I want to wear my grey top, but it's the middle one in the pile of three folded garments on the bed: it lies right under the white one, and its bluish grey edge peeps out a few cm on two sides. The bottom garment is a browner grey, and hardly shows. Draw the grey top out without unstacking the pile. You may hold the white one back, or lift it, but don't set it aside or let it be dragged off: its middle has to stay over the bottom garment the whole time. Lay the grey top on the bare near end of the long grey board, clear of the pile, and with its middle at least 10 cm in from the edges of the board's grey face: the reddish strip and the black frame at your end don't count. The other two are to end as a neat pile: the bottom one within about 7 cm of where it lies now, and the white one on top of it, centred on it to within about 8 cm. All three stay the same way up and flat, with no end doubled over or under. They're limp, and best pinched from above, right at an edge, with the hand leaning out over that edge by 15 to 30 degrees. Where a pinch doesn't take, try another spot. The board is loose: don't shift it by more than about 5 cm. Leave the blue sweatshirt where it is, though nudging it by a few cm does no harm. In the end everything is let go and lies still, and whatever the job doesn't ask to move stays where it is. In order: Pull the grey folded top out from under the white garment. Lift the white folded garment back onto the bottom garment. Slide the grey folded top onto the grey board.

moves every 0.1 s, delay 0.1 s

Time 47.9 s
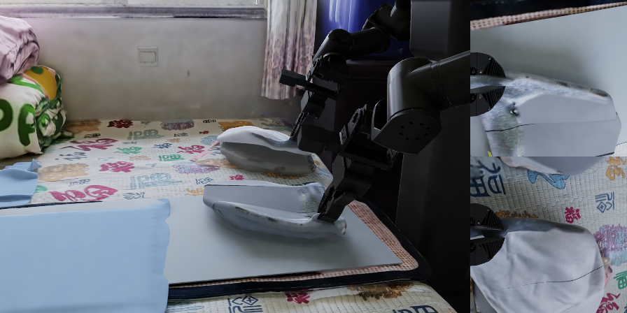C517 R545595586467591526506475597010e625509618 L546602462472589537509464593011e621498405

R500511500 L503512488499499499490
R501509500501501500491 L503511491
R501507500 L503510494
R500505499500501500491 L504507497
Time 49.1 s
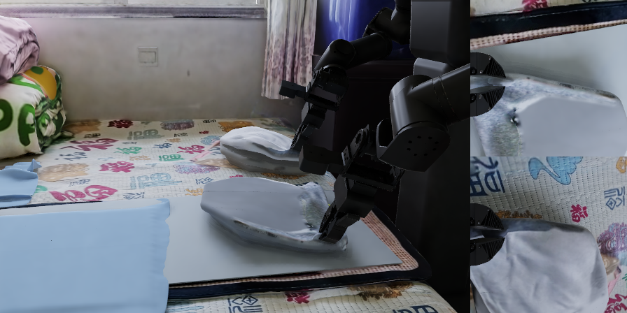C517 R546601586467590528508473596010e625511615 L546609457472589536508465593011e620500406

L502502500
L502502500
L502502500
L502501500
L502501500
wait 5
R500500500500500500521 L500500500500499500519
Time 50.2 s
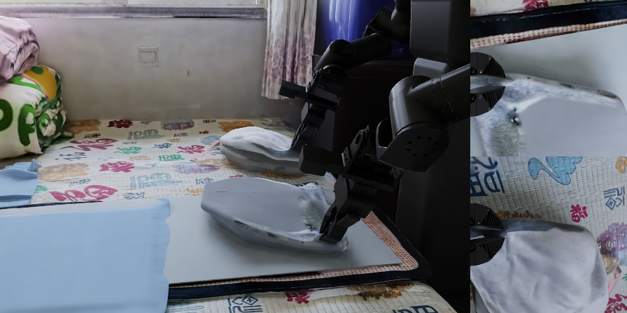C517 R546601586467590528508473596010e625511615 L547609457472589536508465593011e620500406

R500500500500500500521 L500500500500499500519
R500500500500500500517 L500499501500500501516
R500501501500500499507 L498498501500500501507
hold
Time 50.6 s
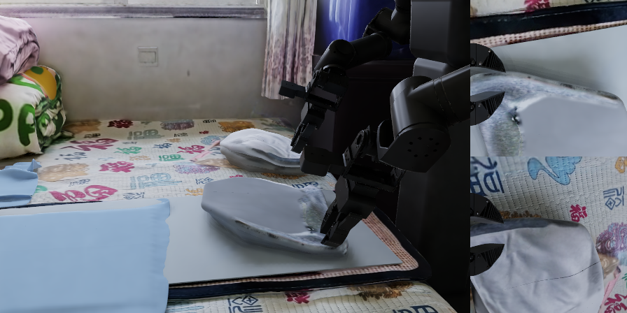C517 R545601586467590528508473596029e625511614 L547610457472589535508466594028e620500406

hold
hold
hold
R501490499501500501519 L500490499500500500519
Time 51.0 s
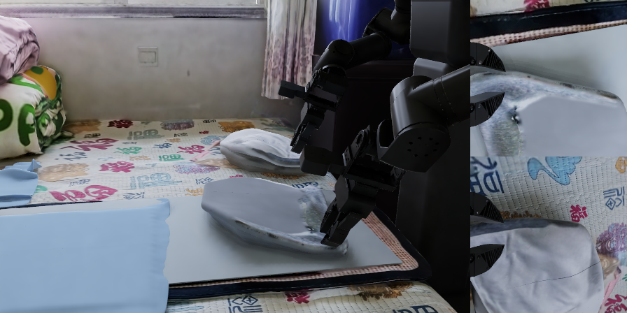C517 R545601586467590528508473596029e625511615 L547610457472589535508466594028e621499406

R501480497501499503519 L500481498500500500519
R501467493500497505514 L501468496500500500515
R503459494500496505505 L503459496500500500506
R505454493500496506500 L504454496
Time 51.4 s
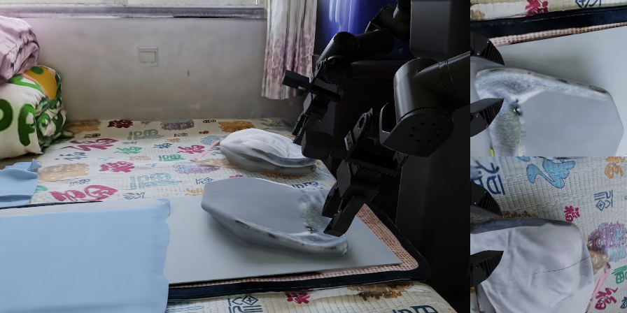C517 R546589584462588528507473596048e629509618 L547597456472589535507466594047e623493400

R507452494501496507500 L507453497
R510454493501496506500e521489507 L509455497
R511456493500496506500e522490504 L509457497
R507474495500498504500 L505476499
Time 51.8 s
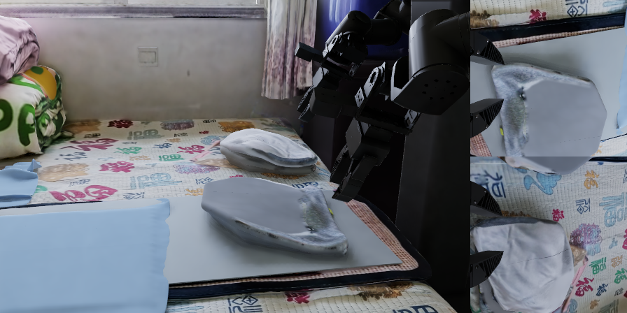C517 R550571581453584526504473596048e634504621 L551579454472589535507466594047e625482393

R502491499 L502493500
L502501501
Le503504502
hold
